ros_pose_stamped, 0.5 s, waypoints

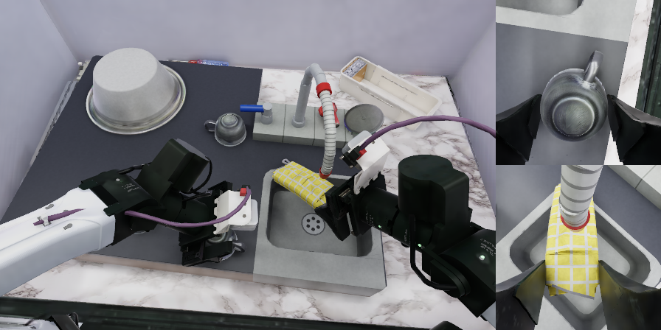R 250 -147 175, 66 54 -53, 63 -77 0, 58. L 202 62 108, 0 -63 -77, -100 -5 4, 71. Camera 3 1 695, 52 1 -85, 1 -100 0
right_pose: {position: {x: 0.2498, y: -0.1468, z: 0.1747}, orientation: {x: -0.823, y: -0.292, z: -0.458, w: 0.165}}
right_gripper: {position: 0.0576}
left_pose: {position: {x: 0.2016, y: 0.0619, z: 0.1077}, orientation: {x: 0.686, y: -0.645, z: 0.231, w: 0.245}}
left_gripper: {position: 0.0712}

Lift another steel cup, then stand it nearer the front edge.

right_pose: {position: {x: 0.2499, y: -0.1468, z: 0.1749}, orientation: {x: -0.823, y: -0.292, z: -0.458, w: 0.165}}
right_gripper: {position: 0.0164}
left_pose: {position: {x: 0.2068, y: 0.0571, z: 0.1041}, orientation: {x: 0.683, y: -0.649, z: 0.240, w: 0.235}}
left_gripper: {position: 0.0874}
